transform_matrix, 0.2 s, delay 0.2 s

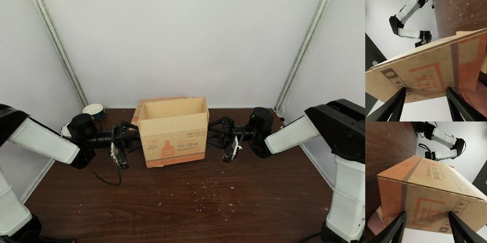R 327 -95 162, -3 100 -1, -22 0 98, 75. L 299 137 172, 14 -99 2, 28 2 -96, 74. Camera -113 -14 582, 77 2 -64, 2 -100 0
right matrix: -0.976 -0.217 -0.034 0.327 -0.035 0.001 0.999 -0.095 -0.217 0.976 -0.009 0.162; gripper: 0.075
left matrix: -0.949 0.283 0.135 0.299 -0.134 0.023 -0.991 0.137 -0.284 -0.959 0.016 0.172; gripper: 0.074

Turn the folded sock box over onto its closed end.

right matrix: -0.962 -0.257 -0.092 0.311 -0.091 -0.015 0.996 -0.082 -0.257 0.966 -0.009 0.099
left matrix: -0.959 0.262 0.110 0.291 -0.105 0.031 -0.994 0.123 -0.264 -0.965 -0.003 0.107; gripper: 0.075
